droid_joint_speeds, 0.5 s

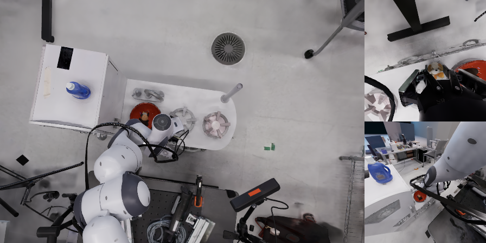R joints 30 85 -18 -86 54 153 -14, 513 69 19, -14 0 -99, 19 98 -2, 51. Camera 470 -28 1474, 9 2 -100, 18 -98 0

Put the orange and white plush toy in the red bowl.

[-0.04, -0.03, 0.04, -0.03, -0.07, 0.03, 0.03, 0.99]
